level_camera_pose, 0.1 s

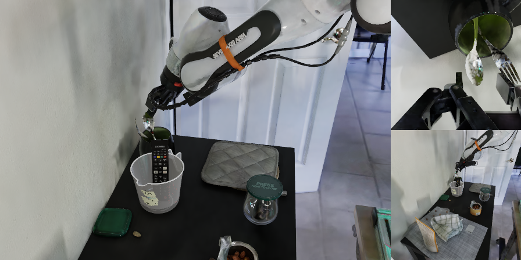R -108 602 979, -42 88 22, -58 -7 -81, 49. Camera 785, 0 57 82, 100 0 0
R473651495458588522442493419049

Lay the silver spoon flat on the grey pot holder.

R472651494458588521443492418048
